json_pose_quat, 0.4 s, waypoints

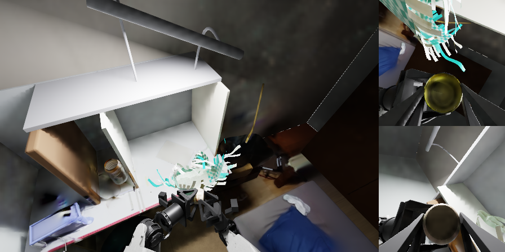R 387 10 291, 50 54 67, 85 -15 -51, 52. L 387 36 292, 62 -70 -35, 52 3 85, 52. Base. Camera 155 61 958, 67 -1 -74, -2 -100 0
{"right": {"position": [0.387, 0.010, 0.291], "rotation": [0.653, -0.405, -0.013, -0.640], "gripper": 0.052}, "left": {"position": [0.387, 0.036, 0.292], "rotation": [0.561, 0.691, 0.448, 0.088], "gripper": 0.052}, "base": [0.000, 0.000, 0.000]}

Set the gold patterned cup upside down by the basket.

{"right": {"rotation": [0.653, -0.404, -0.013, -0.640], "gripper": 0.046}, "left": {"gripper": 0.047}}
